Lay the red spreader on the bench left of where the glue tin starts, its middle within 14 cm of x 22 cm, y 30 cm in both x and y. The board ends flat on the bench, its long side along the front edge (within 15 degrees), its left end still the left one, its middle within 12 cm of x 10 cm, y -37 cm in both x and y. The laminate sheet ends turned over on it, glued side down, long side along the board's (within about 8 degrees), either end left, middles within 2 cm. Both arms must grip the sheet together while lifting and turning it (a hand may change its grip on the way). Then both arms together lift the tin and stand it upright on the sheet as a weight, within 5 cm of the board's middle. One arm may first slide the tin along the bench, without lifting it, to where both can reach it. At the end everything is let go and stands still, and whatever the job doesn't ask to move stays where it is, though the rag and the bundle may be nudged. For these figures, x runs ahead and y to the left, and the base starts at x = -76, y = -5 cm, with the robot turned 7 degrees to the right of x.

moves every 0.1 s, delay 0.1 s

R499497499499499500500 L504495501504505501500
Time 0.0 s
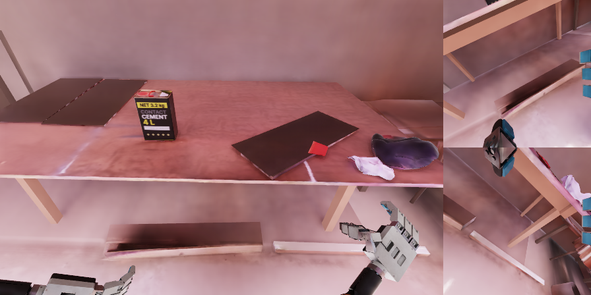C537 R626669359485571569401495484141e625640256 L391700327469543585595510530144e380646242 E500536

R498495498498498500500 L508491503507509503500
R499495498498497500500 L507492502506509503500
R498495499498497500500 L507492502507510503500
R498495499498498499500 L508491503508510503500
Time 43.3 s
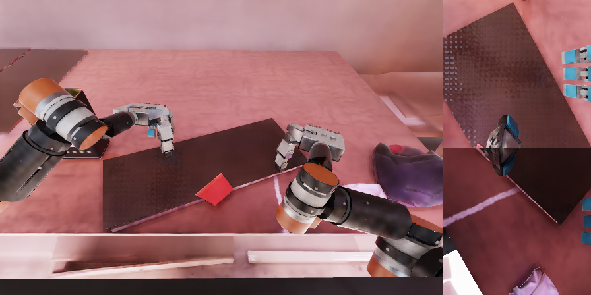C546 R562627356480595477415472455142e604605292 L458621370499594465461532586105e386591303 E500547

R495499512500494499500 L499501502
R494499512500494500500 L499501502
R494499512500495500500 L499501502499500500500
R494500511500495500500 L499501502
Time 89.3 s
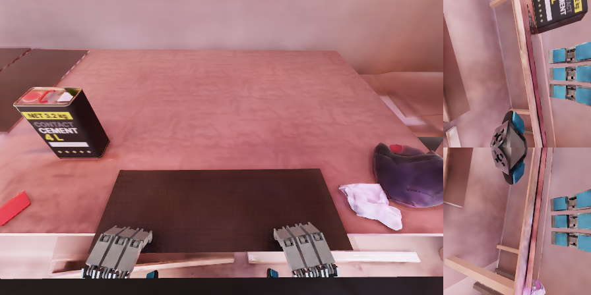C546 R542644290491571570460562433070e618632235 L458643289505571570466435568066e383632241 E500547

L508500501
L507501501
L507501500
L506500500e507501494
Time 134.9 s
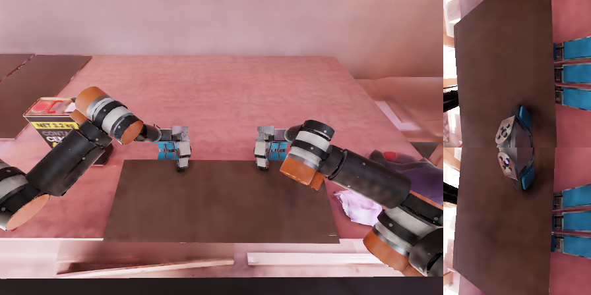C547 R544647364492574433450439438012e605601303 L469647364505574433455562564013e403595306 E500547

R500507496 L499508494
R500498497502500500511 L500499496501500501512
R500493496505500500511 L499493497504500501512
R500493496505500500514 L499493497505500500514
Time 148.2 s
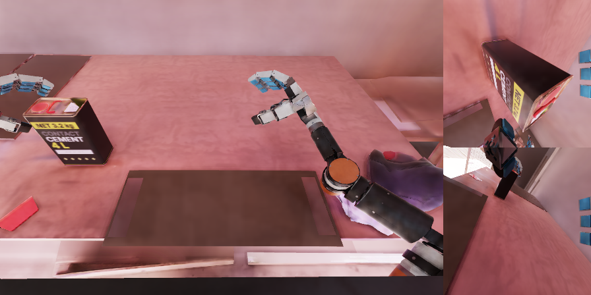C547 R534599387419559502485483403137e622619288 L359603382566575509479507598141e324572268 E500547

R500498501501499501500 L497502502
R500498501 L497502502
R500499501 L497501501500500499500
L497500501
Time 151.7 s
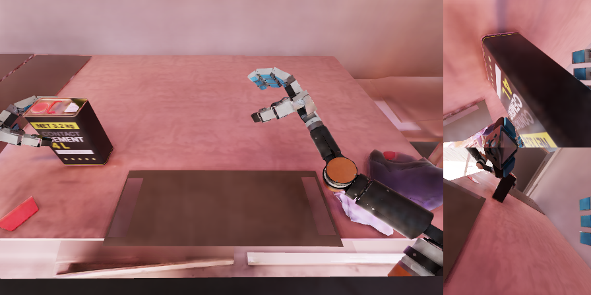C547 R533598387417556503487485402137e623618290 L363623385580559510481510598131e335591278 E500547

L501503502500500500481
L501500505500500500481
L501500505500500500485
L500499505500500500482
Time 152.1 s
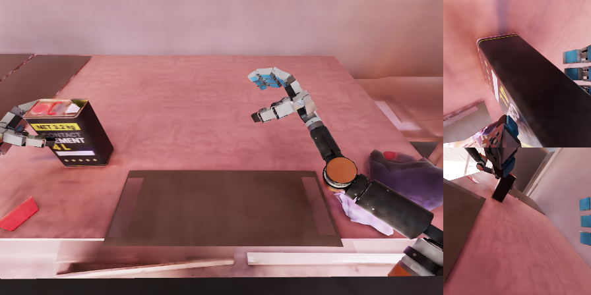C547 R533598387417556503487485402137e623618290 L364624386581558510481510598102e337592280 E500547

L500499504500500500495
L500499502500500500494
L500499502500500500496
L500499502
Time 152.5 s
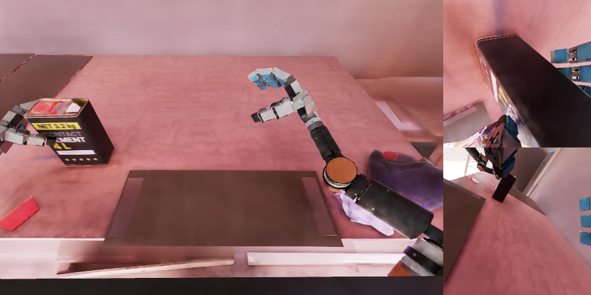C547 R533598387417556503487485402137e623618290 L364624387581558509481510598086e338592282 E500547

L503499501
L506499500500499500505
L509499500500500500505
L511500500500501500505
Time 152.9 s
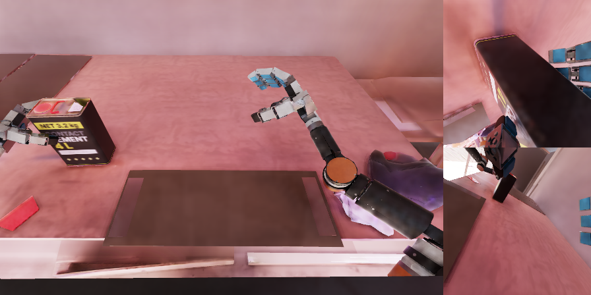C547 R533598387417556503487485402137e623618290 L365624388580559510480510598083e338592281 E500547

L512499500500500500505
L513499500500500500505
L514500500
L514499500
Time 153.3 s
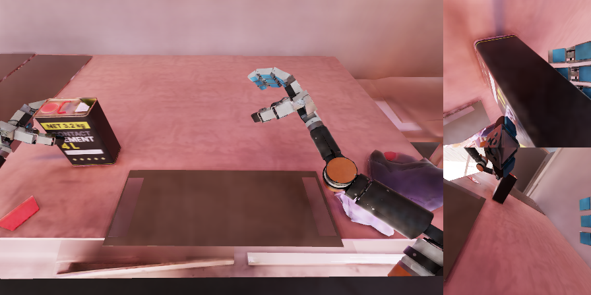C547 R533598387417556503487485402137e623618290 L371624388580559510481510598083e337593279 E500547

L514499500
L513499500e499506494
L510499500e499506495
L510500499
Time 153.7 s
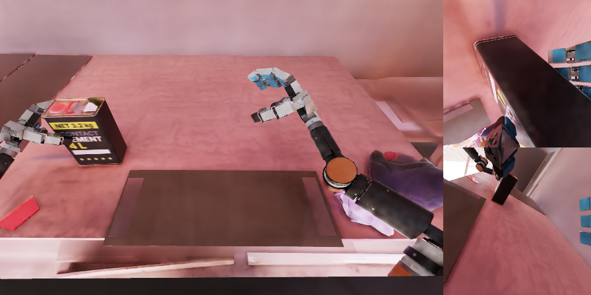C547 R533598387417556503487485402137e623618290 L377624388580559510481510598083e337595278 E500547

L513499500
L514499500
L514499500
L513499500500499499500
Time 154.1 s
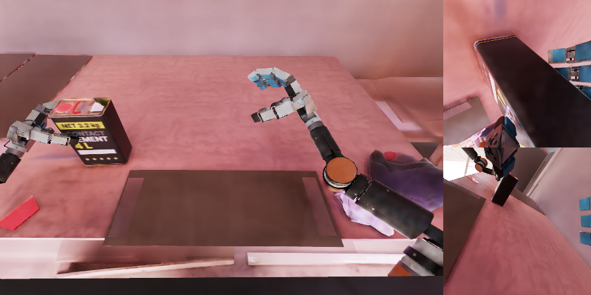C547 R533598387417556503487485402137e623618290 L382624389580559510481510598083e337596277 E500547

L513499500
L514499500
L513499500
L513498500
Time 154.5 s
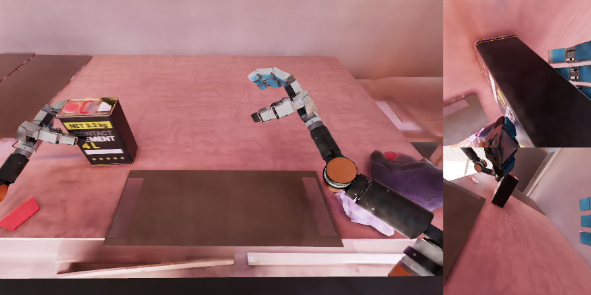C547 R533598387417556503487485402137e623618290 L388624389580559511480510597083e338598277 E500547

L513498500
L513499500
L514499500
L514498500
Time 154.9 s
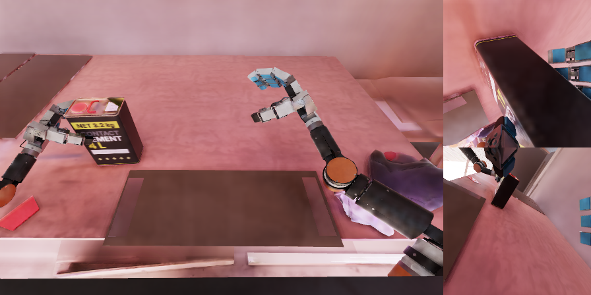C547 R533598387417556503487485402137e623618290 L394624389580559511480510597083e339600277 E500547

L514499501
L514499501
L512498500
L512498500
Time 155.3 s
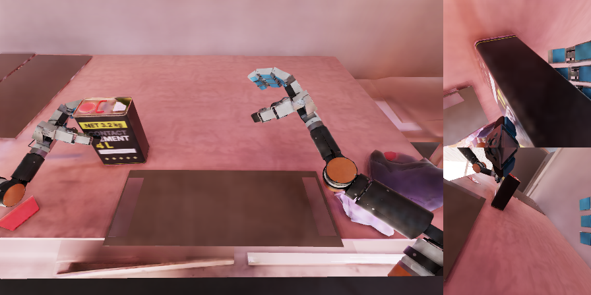C547 R533598387417556503487485402137e623618290 L400624389580559511480510597083e341602277 E500547

L514499500
L514499500
L513498500
L514498500
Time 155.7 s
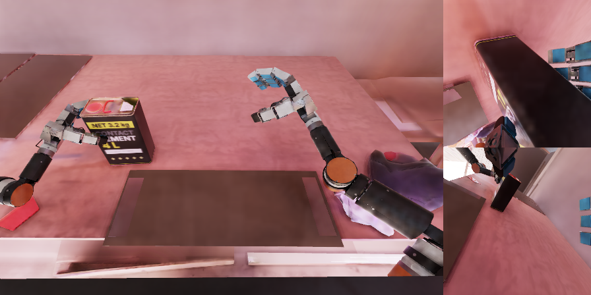C547 R533598387417556503487485402137e623618290 L405624389580559511480510597083e343605277 E500547

L514499500
L514499500
L512498500e507510497
L512498500e507510497
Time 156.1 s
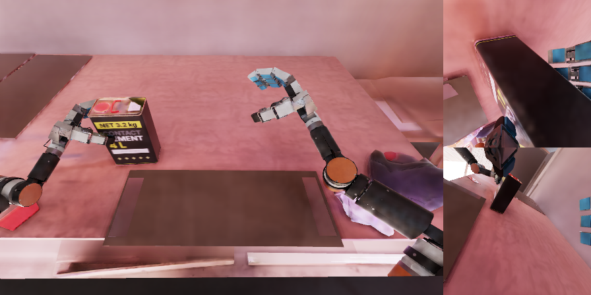C547 R533598387417556503487485402137e623618289 L411624389580559511480510597083e346607278 E500547

L513499500
L514498500
L514498500
L514499500
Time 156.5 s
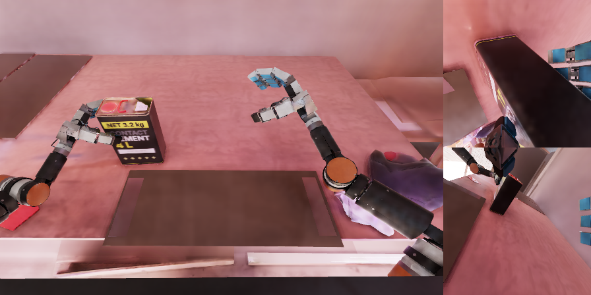C547 R533598387417556503487485402137e623618289 L417624390580559511480510597083e349611277 E500547

L514499499
L514498500
L512498500
L512498500500499499500
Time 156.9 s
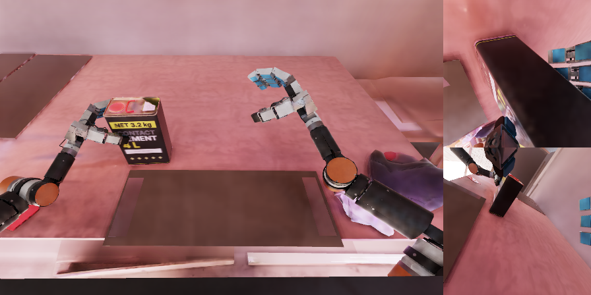C547 R533598387417556503487485402137e623618289 L423624389580559511480510597083e353614278 E500547

L513498500
L514498499
L514498500
L514498500
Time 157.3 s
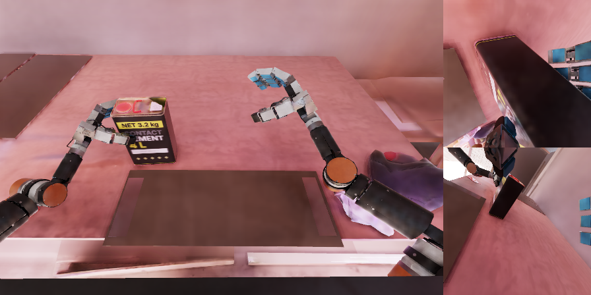C547 R533598387417556503487485402137e623618289 L429624389580559511479510597083e357617278 E500547

L514498500
L514498500
L512498500
L512498499
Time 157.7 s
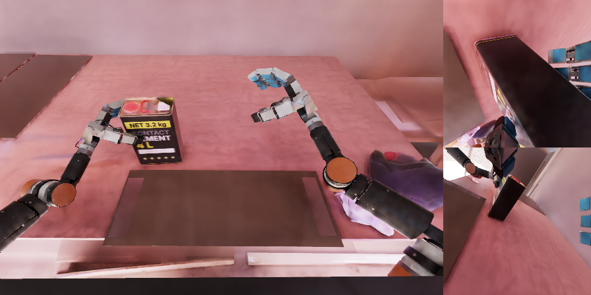C547 R533598387417556503487485402137e623618289 L434624390580559511479510597083e361619278 E500547

L513498499
L514498500
L514498500e516510497
L514498500e517510496
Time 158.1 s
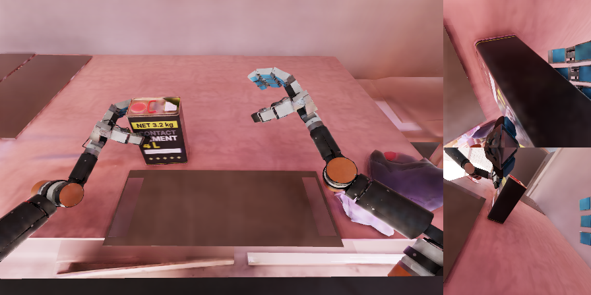C547 R533598387417556503487485402137e623618289 L440624389580559511479510597083e366621278 E500547

L512499500
L513498500
L512498500
L512498500
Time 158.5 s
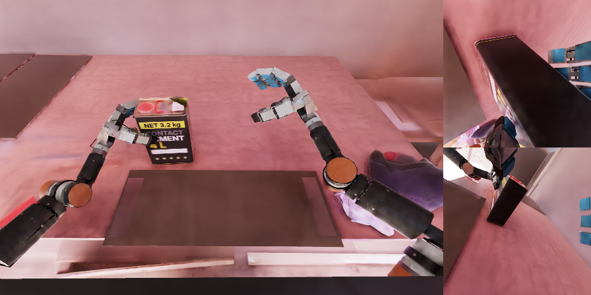C547 R533598387417556503487485402137e623618289 L446624389580559511479510597083e372624278 E500547

L514498500e517507496
L514498500e519508495
L512498500
L514498499
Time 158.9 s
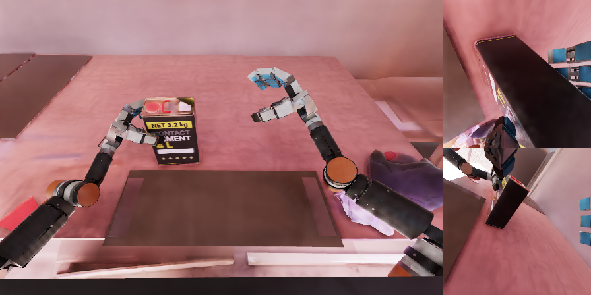C547 R533598387417556503487485402137e623618289 L452624389580559511479510597083e378626277 E500547

L514498500
L514498500
L512498500
L512498500e517504496
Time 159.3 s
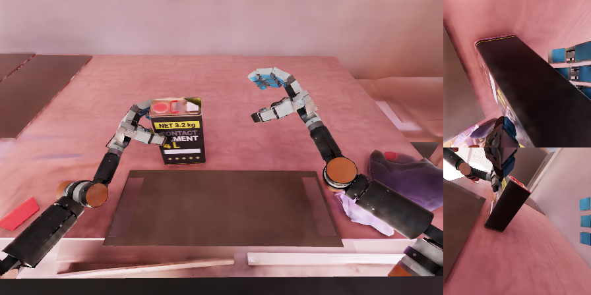C547 R533598387417556503487485402137e623618289 L458624389580559511479510597083e384627277 E500547

L513498500e519504496
L512498500
L514498500
L514498500
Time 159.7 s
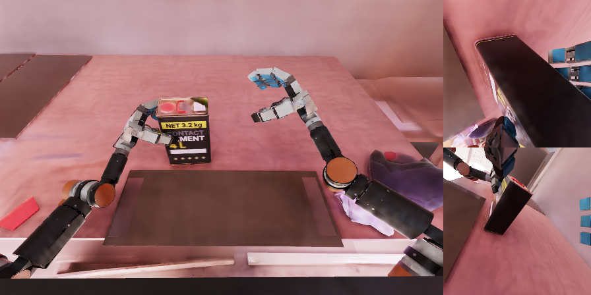C547 R533598387417556503487485402137e623618289 L463624389580559511479510597083e390629276 E500547

L514498500
L514498500
L512497499e517501496
L512497499e518501496
